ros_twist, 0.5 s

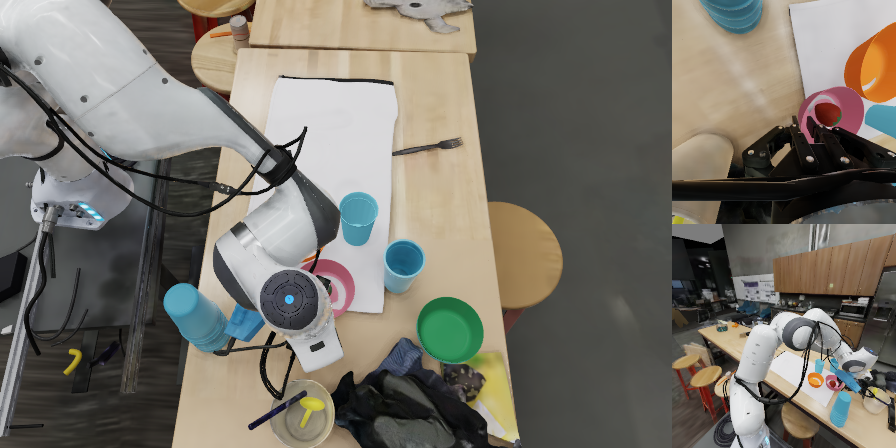R 469 -343 42, 4 22 -97, 44 87 22, 23. Camera 493 -591 902, 3 45 -89, 100 -7 0

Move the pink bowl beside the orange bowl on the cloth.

twist: {linear: {x: -0.001, y: -0.013, z: 0.165}, angular: {x: 0.01, y: 0.00, z: 0.00}}
gripper: {position: 0.062}
